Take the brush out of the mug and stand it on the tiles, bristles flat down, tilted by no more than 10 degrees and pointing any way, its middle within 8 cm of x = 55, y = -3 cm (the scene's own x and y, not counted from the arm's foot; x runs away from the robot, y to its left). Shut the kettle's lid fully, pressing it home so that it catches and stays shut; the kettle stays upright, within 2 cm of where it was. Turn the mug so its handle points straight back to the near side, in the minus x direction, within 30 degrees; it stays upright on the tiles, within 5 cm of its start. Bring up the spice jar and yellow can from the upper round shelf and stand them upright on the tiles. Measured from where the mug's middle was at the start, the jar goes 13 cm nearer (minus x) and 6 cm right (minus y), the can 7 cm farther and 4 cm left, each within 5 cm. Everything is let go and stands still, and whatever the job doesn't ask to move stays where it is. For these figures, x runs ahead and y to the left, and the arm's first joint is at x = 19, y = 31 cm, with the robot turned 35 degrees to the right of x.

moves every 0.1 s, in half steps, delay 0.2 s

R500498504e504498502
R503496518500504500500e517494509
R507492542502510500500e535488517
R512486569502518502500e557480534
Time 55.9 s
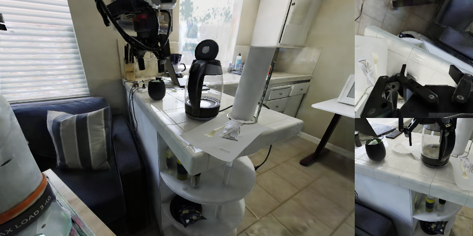C525 R481519371504600506421500562088e404445273

R516482597502524502500e578474552
R524482621500530500500e594472575
R525486642498534498500e602472598
R525492661498540496500e600476620
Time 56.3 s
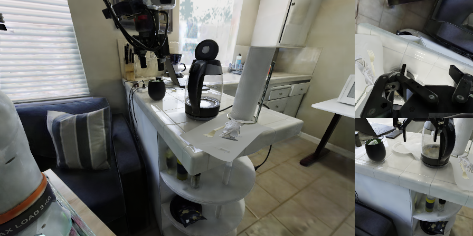C525 R481517381505600508427498569088e411443277

R520498675498542494500e591484641
R513504686497546490500e577492658
R505510692497546486500e557504668
R493514695499546482500e536514672
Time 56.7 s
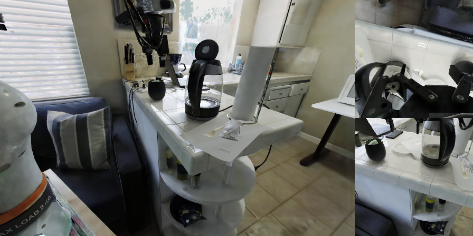C525 R481517404508599508442498581088e422440291

R483514692500544478500e515524669
R472514683504542476500e499532661
R463512671506538473500e485536646
R458506654510532473500e472538627
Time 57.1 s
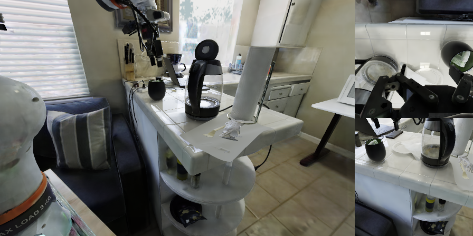C525 R477520430518598506460502592088e426442312

R460500632510528475500e464538607
R470494603508522479500e464532583
R488490571507516483500e475526560
R503488542503510488500e485516537
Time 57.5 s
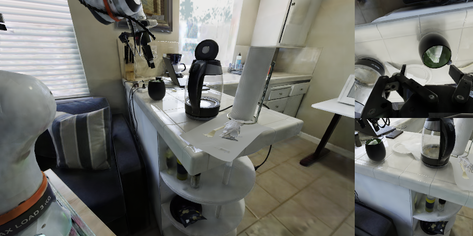C525 R468523450528596508472501596088e423446327

R514486521501508492500
R515486509502506494500
R512488503500504496500
R508490503
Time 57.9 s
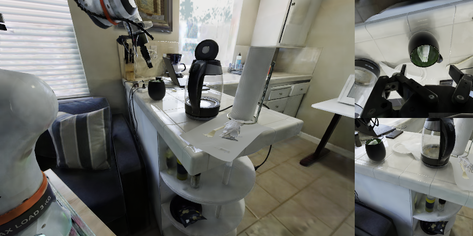C525 R467523455532594508475500597088e421448332

R506492502
R504492502
R502496500
hold
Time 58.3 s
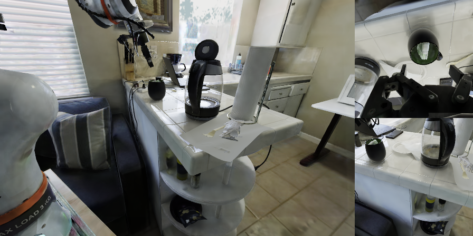C525 R468522455533594509476499597088e421448332

hold
hold
hold
hold
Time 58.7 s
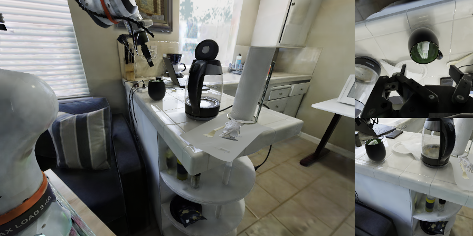C525 R468522455533594508477501597088e421448333

hold
R500500498500500500460
R500500498500500500460
R498522502503504490460
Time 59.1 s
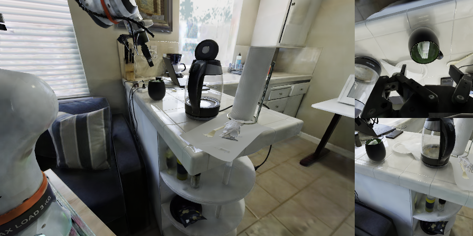C525 R468522455534594507477501597085e421448333

R496546504505506482460
R493574509508508473465
R489596511510508469474
R497594510508506475484
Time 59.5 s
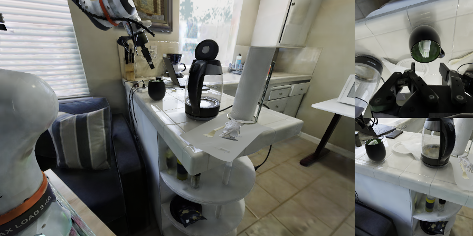C525 R469525455541591507480502598045e419449334

R505582508507502483494
R516564505505500492500
R524552504506498498500
R524546502
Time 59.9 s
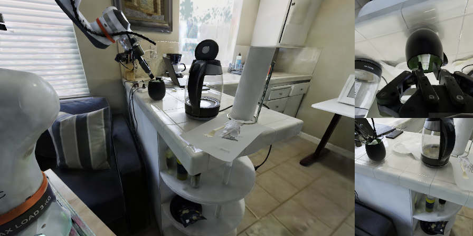C525 R469537457553585507484502599028e417451338

R522544502
R512534501
R506524502
R500516502
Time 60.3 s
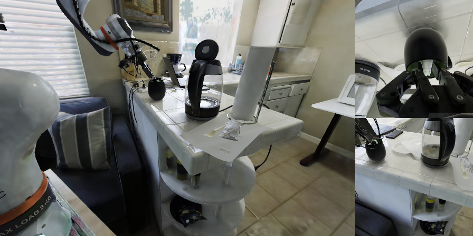C525 R472542457554584507484502599028e417452340

R498512500
R498510500
R500510500
R500510498
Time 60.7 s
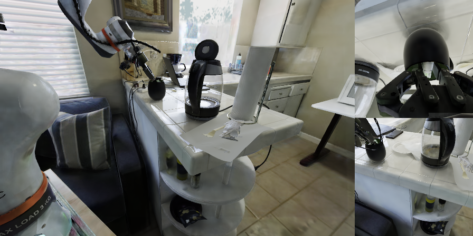C525 R473543458554584508484502599028e417453340

R500506496
R496502496
R494498496
R494496496
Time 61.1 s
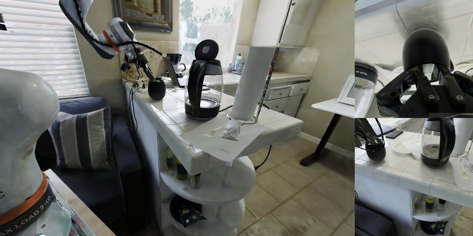C525 R473545458553584509483500599028e417453340

R494496496
R498496496
hold
hold
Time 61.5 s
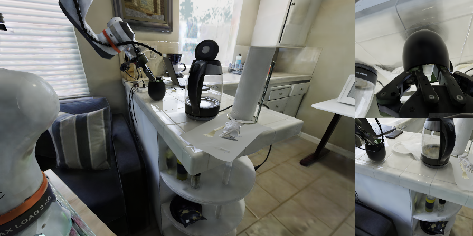C525 R472544458552585509482500598028e417452340

hold
hold
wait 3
R500500502500500500472
R500500502500500500472
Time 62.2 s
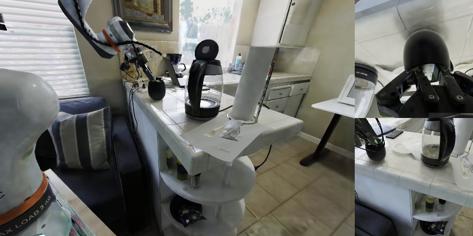C525 R473544457552585509482500598028e418452339

R500500502500500500475
R500500502500500500479
R500500502500500500479
R500500502500500500479
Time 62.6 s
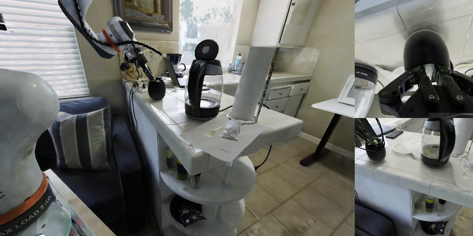C525 R473544457552585509483500598020e418452339

R504490502497500508490
R510482503495500516490
R512470503494500527490
R516460505492500531490
R512436505494498527490
R505416508496498520490
R497390508495496516490
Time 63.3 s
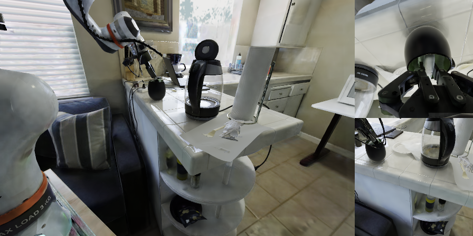C525 R476540457542591507484500599020e420452339

R491370507495496514490
R490358503495494514490
R494354500497490514490
R488390473493464519490
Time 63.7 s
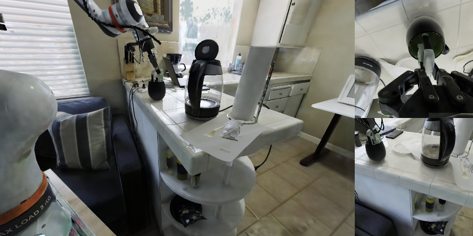C525 R477523457536593506484500599020e422451337

R482428447492438525490
R476472420486418527490
R472500400484406531490
R465514388482400529490
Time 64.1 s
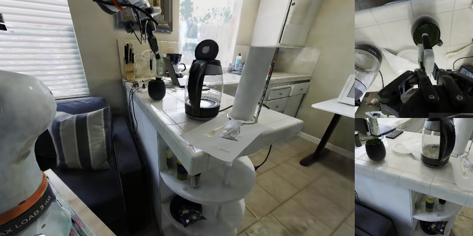C525 R476508453527596510463501593020e424448330

R461520385480398530490
R459520385478396526490
R459518387476396524490
R463520391474398522490
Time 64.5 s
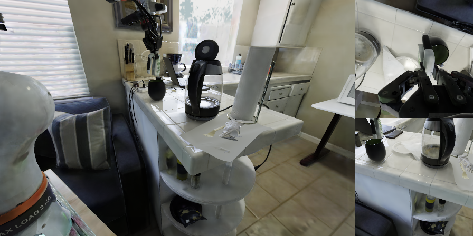C525 R474510437510599507423504564020e427443319

R467520392471398518490
R478530399465402517490
R490536402459404511490
R509550411448410504490
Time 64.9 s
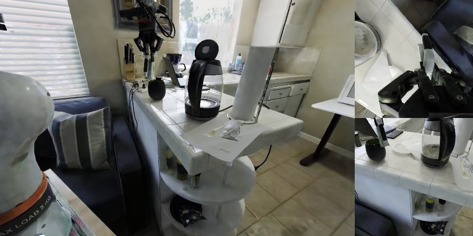C525 R470512420501600493402502518020e427442313

R522560420442414497490
R535574437433422487490
R544586450426426480490
R555596460423432470490
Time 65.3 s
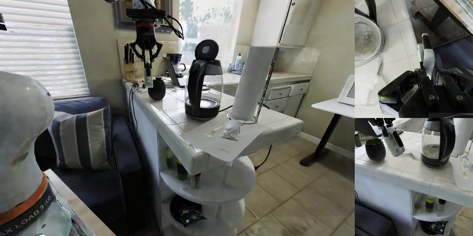C525 R473520406510594469403502474020e427442315

R561600465423436462490
R564598467424440456490
R563594465428442452490
R558586469438450453490
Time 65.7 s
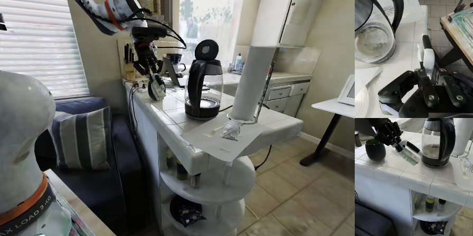C525 R482534399541572444417503444020e424446327

R552582474449454458490
R541570483465466469490
R531560489480478477490
R522550494491486487490
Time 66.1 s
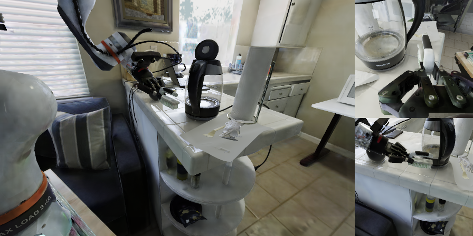C525 R490547393568541440434499425020e420451337

R516542499497492490490
R512542499500496494490
R512544499
R514546499
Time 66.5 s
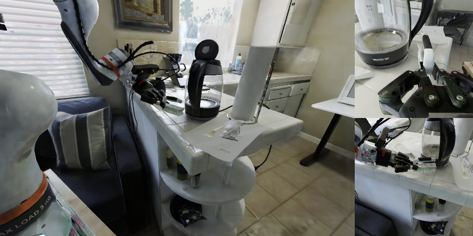C525 R492554392573534442438498421020e419454342

R516546499
R516534499
R514520501
R510510503
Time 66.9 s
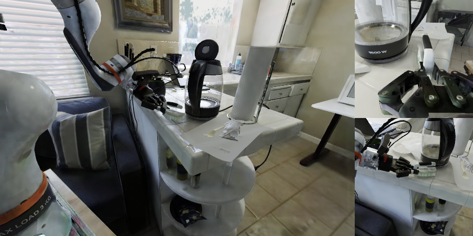C525 R493560391574534442439498421020e419455344

R508506503
R508504505
R508504505
R506504504
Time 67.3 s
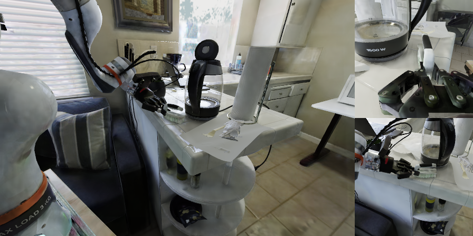C525 R493561391574534442439498421020e419456345

R504502502
hold
hold
hold
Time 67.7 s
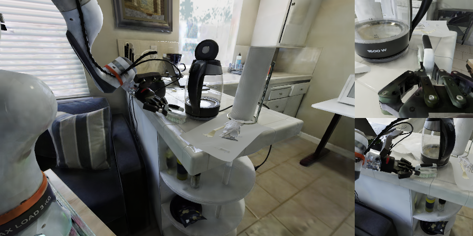C525 R494561391574534442438500421020e419456345

hold
hold
hold
hold
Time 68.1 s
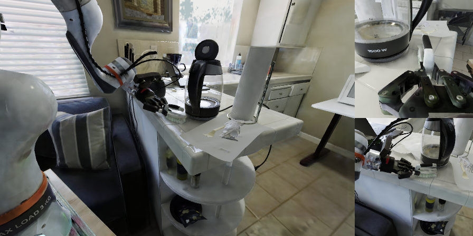C525 R494561391574534442439500421020e419456346

hold
hold
R500500500500500500524
R500500500500500500524
R500498500500500500524
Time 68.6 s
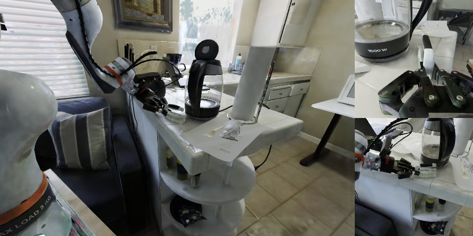C525 R494561391574534442439500421020e418456346

R500498500500500500515
R485482511500500500506
R472468522
R455438534502502502500
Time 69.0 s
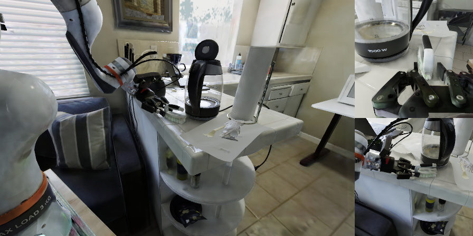C525 R494561391574534442439500421044e418456345

R439414537502506504500
R445384516509518517492
R459364493516530529492
R485348463527542540494
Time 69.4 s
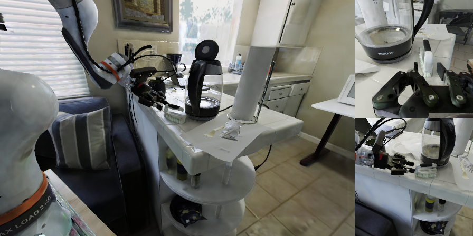C525 R488552397574534442438503422042e417454342

R506338443538550545500
R517336430544554547500
R518338426548556546500
R519340430553556542500
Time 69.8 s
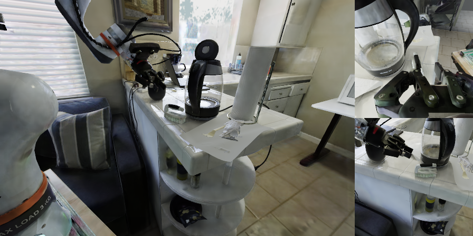C525 R488530392553554435421504439036e422448331

R517344438555556538500
R531350455559560531500
R542356469562566525500
R562374493564572517500
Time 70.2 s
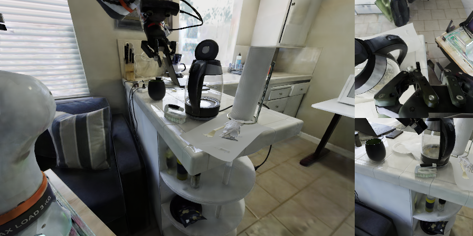C525 R493506382523579443406503466036e428443316

R577390510561576511500
R593410533558578503500
R606424552556578498500
R611440563550574492500
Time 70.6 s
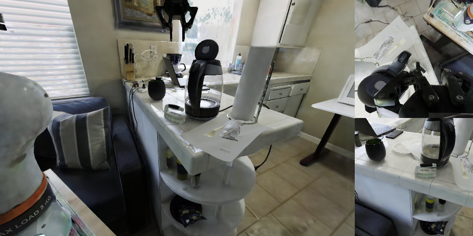C525 R505489380500595469400501504036e433442311

R610450568543568489500
R589462559531554488500
R570470549523540490500
R541480535513524493500
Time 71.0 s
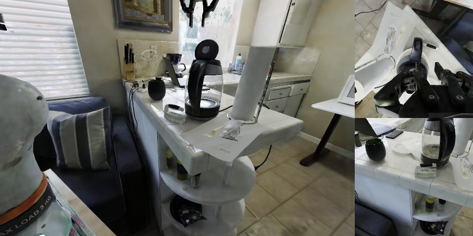C525 R520481386497600494408500539036e436443314

R522488524508514497500
R511492517504506500500
R507494513
R507494511
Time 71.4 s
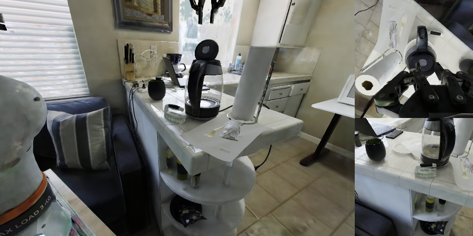C525 R525479389500600499412501548036e437444316

R505494510
R505496508
R502498504
hold
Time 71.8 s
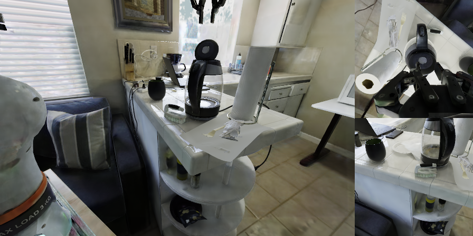C525 R526479390500600500413500549036e438444317

hold
R494500498
R494500496
R496500496
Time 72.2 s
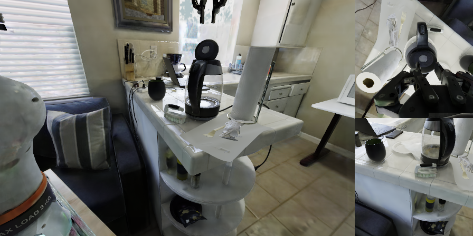C525 R526479391500600500413500549036e438445318

R498500496
hold
hold
hold
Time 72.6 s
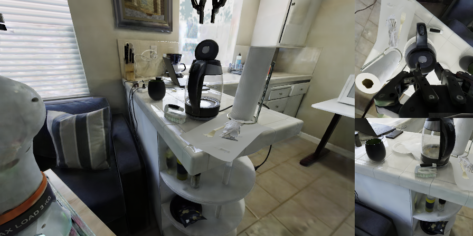C525 R526479391500600500413500549036e438445318

hold
R502520506
R505542514500496500500
R512570525500494500500
R521590534502492498500
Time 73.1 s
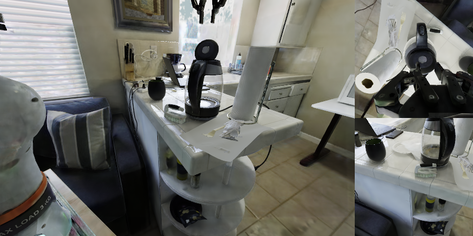C525 R526479391499600499412500548036e438445319

R528590546502494498500
R530582554
R530572554
R530564552
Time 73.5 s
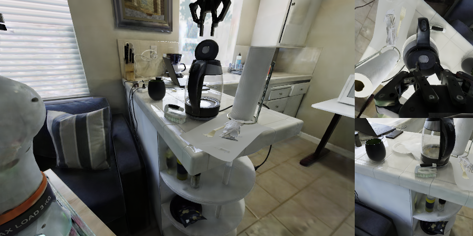C525 R528491396499600499411500545036e439446321

R528560544
R525560538
R520552528
R516548521
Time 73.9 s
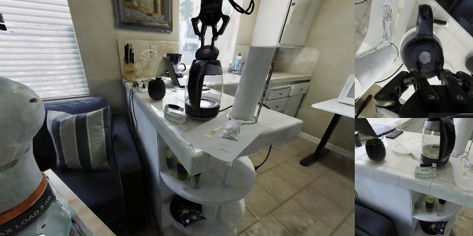C525 R531499402499600499411500545036e440448326

R511542513
R507540509
R506532506
R504524504
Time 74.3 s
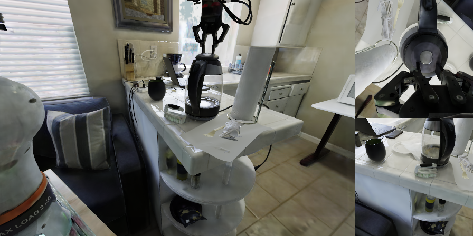C525 R532504404500600499411500545036e441449328

R502518504
R502514504
R502514504
R502514504
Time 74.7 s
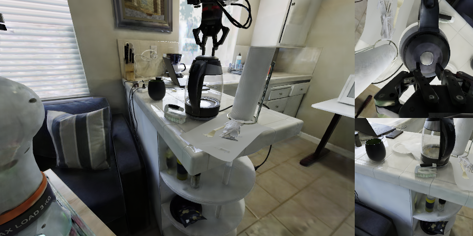C525 R532505404500600499411500545036e441449328

R500512502
R498508502
R496508500
R496508500
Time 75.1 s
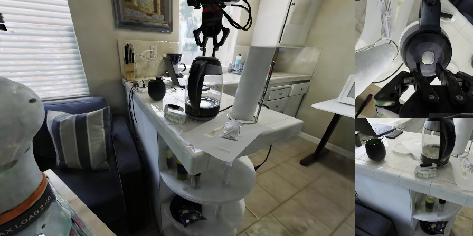C525 R533506404500600500411500545036e441449328

R496508500
R496508500
R496508500
R496508500
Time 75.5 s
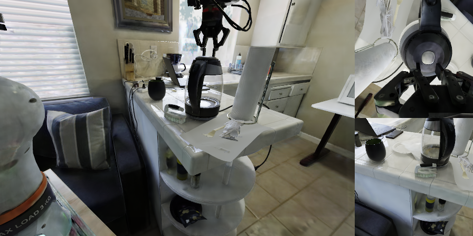C525 R533506404500600501411500545036e440449327

R496508500
R496508500
R496508500
R494482502
R492458503
R462446529494516498494
R432436554490532497494
R398456582486550495500
R379480598479560494500
R378508600477566490500
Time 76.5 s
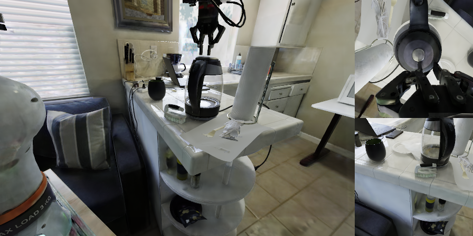C525 R525502410499600500416499554030e438449329

R383524600475570488500
R387536593477572486500
R391538589479572486500
R393542587481570483500
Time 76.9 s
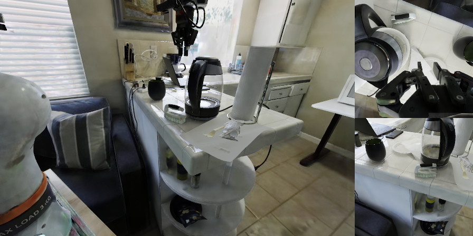C525 R503507427499600493436505577030e433451336

R390546585483570483500
R390550585485568483500
R390552585485568485500
R417558563487554487500
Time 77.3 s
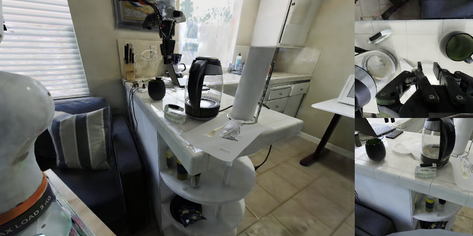C525 R485518440501599485464514592030e428456344

R443564543489542489500
R475558518491528493500
R494546504498518494500
R504522500500512496500
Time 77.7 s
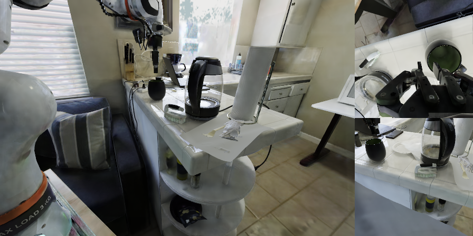C525 R473530447502598479485521597030e424461351

R502502498500510498500
R500488498500508498500
R498482500502506498500
R498480500502506498500
